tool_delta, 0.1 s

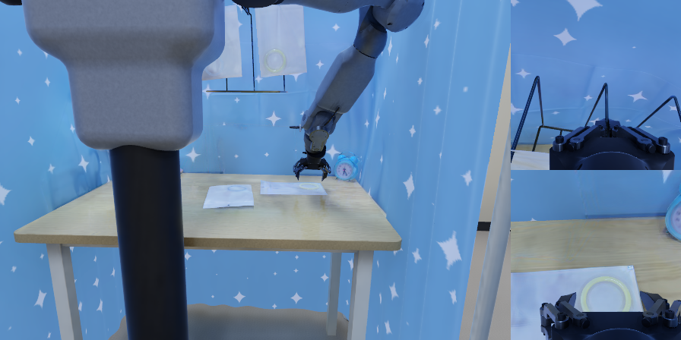R 210 306 1156, 4 76 64, 100 1 -8, 89. L -27 -296 1227, 32 73 60, 95 -27 -17, 5. Camera 339, 0 23 97, 100 0 0

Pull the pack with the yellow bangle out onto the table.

R500500500 L500500500500500500495
